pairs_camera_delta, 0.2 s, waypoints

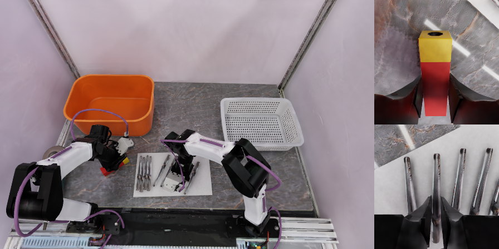R -23 224 906, -20 81 55, -93 -34 17, 12. L -320 178 947, 26 34 90, 60 68 -43, 32. Camera 913, 1 -55 -84

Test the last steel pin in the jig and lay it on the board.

R: position x=+3 y=+0 z=+1 rotation rx=+0.3 ry=+1.1 rz=-0.3 grip=-12 | L: position x=-2 y=+5 z=+1 rotation rx=-0.7 ry=-0.9 rz=+0.2 grip=-32
